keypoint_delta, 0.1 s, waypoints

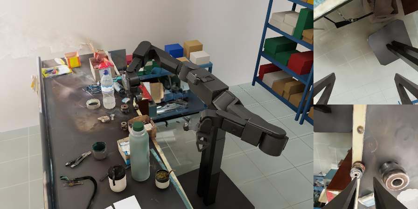R -147 1092 1619, -1 100 0, -89 0 -45, 25. L 223 1030 1152, -13 99 1, 10 0 99, 99. Base. Camera 1156, 0 56 83, 100 0 0

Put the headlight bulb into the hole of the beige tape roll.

R473495474492501497498499504 L498499500503501500504501500 B500500500
